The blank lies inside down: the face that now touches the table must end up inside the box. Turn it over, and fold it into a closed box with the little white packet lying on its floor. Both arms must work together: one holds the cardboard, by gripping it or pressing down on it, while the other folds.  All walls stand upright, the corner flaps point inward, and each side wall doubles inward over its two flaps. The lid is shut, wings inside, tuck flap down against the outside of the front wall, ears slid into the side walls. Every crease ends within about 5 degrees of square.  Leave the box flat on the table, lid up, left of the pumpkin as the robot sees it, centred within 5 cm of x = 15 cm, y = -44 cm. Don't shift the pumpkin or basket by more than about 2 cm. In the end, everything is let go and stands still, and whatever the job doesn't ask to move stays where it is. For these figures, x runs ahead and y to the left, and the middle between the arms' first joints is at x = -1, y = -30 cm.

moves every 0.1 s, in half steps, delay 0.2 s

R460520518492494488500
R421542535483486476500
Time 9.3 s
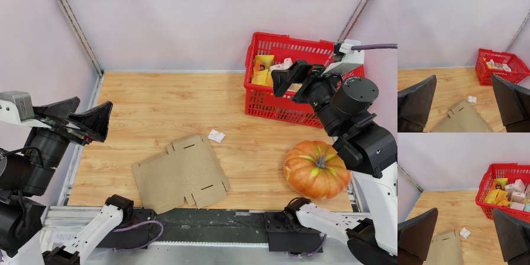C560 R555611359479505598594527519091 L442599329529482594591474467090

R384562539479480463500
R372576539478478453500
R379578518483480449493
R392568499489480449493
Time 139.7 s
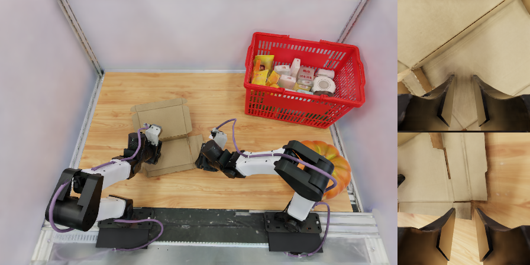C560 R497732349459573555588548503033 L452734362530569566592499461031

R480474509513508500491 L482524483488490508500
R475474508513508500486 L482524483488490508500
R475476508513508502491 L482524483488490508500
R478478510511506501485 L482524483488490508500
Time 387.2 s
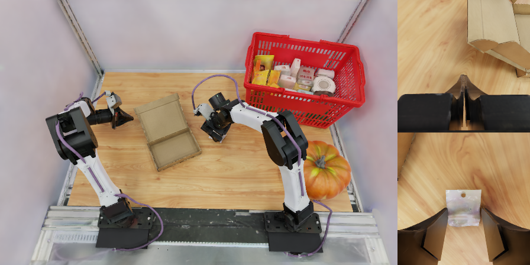C560 R516736382468593519550499587055 L425719397584535541545498410000

R501502496497500499495
R503502497497500499495
R503502497497500499495
R501502497499500498495
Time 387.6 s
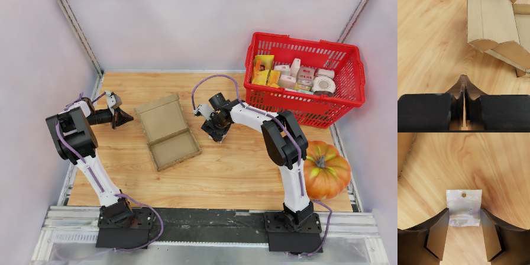C560 R516736382468593519549499587052 L425719396584535541545498410000

R501502497499500498508
R501502497
R504502499
R504502499
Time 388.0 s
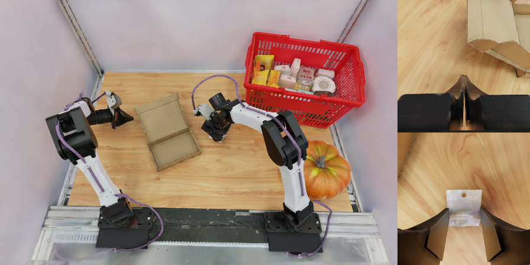C560 R516736382468593519549499587051 L425719396584535541545498410000

R503502497
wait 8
R501496497
R501490497
R501478497
R502466499
R499448498
R493430498
R482412502
R470394510509500508500
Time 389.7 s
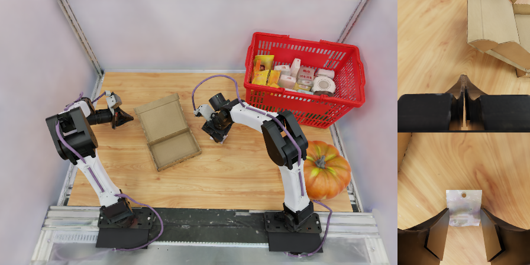C560 R518736380472595515550501587052 L425719397584535541545498410000

R465402516512500511500
R467416515513498513500
R472430516515500512500
R474438517515500512500
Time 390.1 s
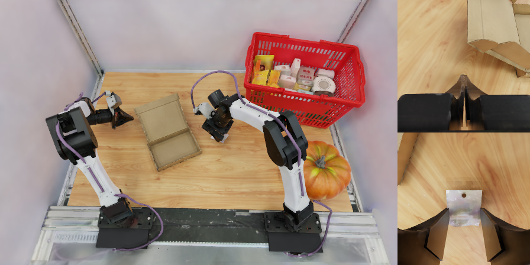C560 R518730379474596513550502587052 L425719397584535541545498410000

R471438520515500514500
R470438523515500514500
R472442522515498514500
R477458518512498511500
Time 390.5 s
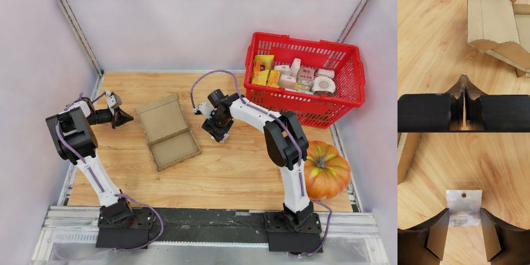C560 R518728379473595513550502587052 L425719397584535541545498410000

R487482506506498504500
R494504502
R496512501
R498512501
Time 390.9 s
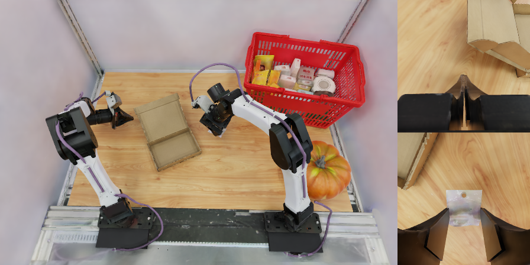C560 R515721381469593519549499587052 L425719397584535541545498410000

R498512501
R498512501
R498512501
R500512500
R501512497
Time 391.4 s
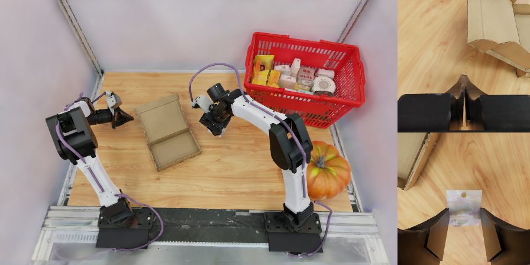C560 R514721381469593520549498587052 L425719397584535541545498410000

R501510497
R501506497
R501504497
hold
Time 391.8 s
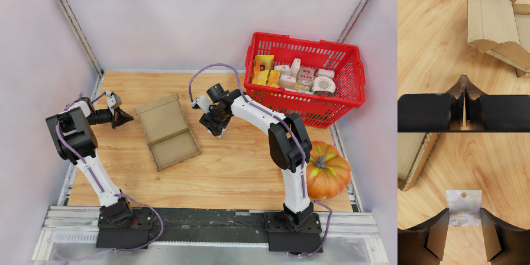C560 R514722381469593519549499587052 L425719397584535541545498410000

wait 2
R487498494497512499500
R473494488495524497500
R447488482495530497500
R432482479496534495500
